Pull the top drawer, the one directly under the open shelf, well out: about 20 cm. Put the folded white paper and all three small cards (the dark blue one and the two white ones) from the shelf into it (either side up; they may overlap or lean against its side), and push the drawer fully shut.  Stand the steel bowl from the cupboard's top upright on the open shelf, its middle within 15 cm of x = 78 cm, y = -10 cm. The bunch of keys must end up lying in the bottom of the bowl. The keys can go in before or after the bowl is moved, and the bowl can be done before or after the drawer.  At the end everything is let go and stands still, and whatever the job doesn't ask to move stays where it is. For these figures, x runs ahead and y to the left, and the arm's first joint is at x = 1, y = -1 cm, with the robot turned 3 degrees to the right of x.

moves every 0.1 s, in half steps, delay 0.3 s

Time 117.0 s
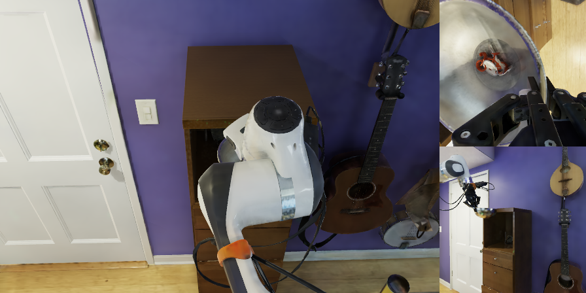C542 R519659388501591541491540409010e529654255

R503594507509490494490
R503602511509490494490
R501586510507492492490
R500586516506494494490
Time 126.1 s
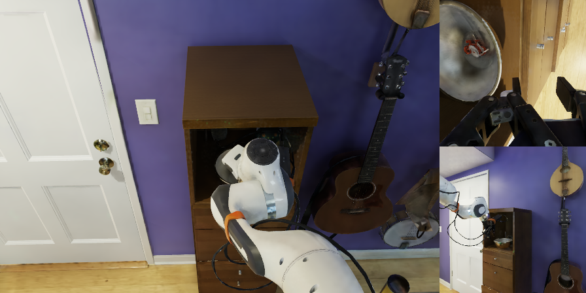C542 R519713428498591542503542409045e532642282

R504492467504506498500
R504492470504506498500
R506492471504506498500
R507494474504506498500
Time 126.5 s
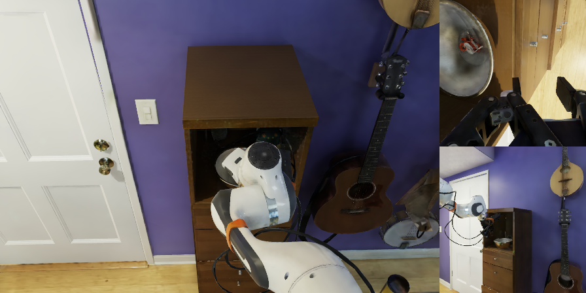C542 R519711423497591542503542409045e533644278

R508496479505506499500
R508498484505506499500
R507500488505506496500
R506500490505506496500
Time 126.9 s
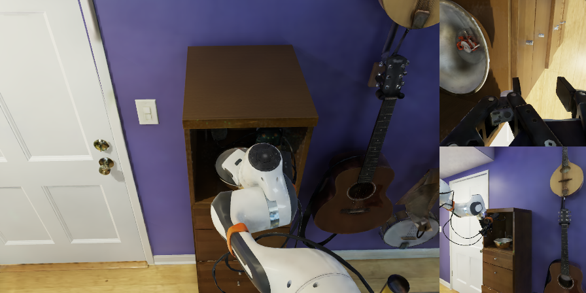C542 R518710421497591542503542409045e534645275

R506500490505506496500
R505500491504504498500
R503498495
hold
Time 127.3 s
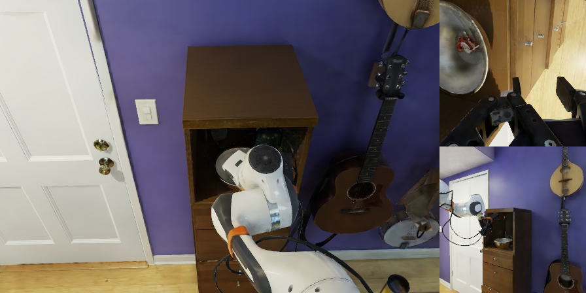C542 R519710420497591542502542409045e534646274

hold
hold
R500502504
R500502504
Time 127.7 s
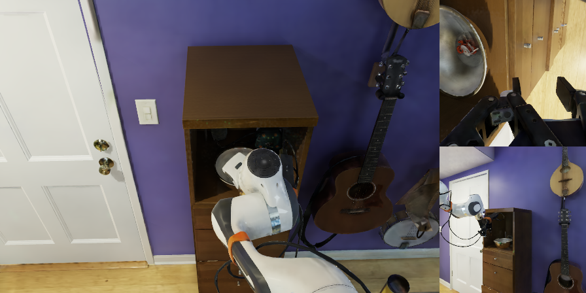C542 R519710419499590543501543410045e535647272

R500502504
R500500504
R500500504
hold
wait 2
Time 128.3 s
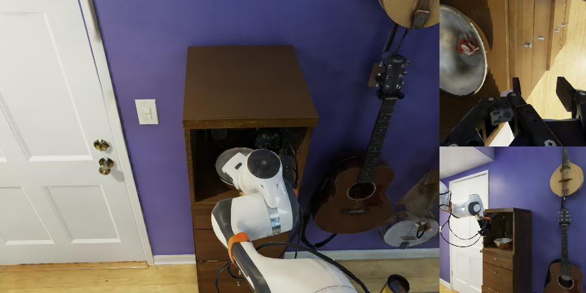C542 R519710419499590544501544410045e535647271

hold
hold
hold
hold
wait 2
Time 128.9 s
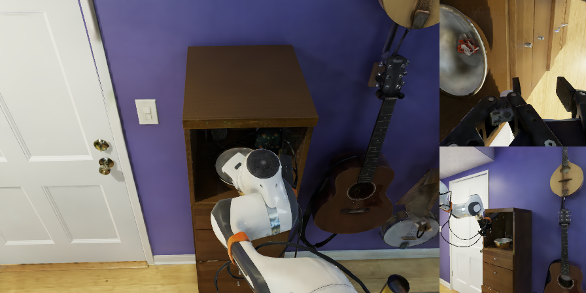C542 R519710419499590544501544410045e535647272

hold
hold
hold
hold
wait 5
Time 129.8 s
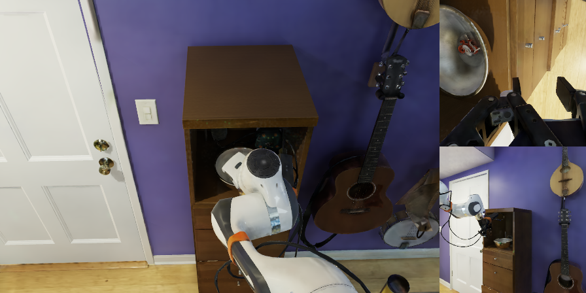C542 R519710419499590544501544410045e535647272

done
